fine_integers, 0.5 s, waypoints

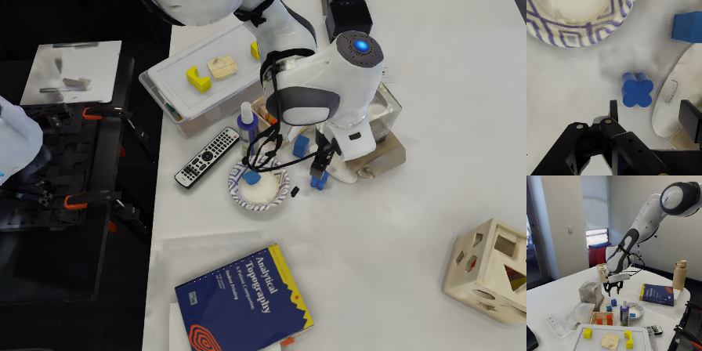R 652 -32 100, -1 1 -100, 51 86 1, 60. Camera 493 -391 783, 3 44 -90, 100 -8 -1
65153,-3189,10039,-8196,-30205,-186,6003

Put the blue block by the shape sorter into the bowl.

66569,-3576,7049,-8126,-30255,-55,5943
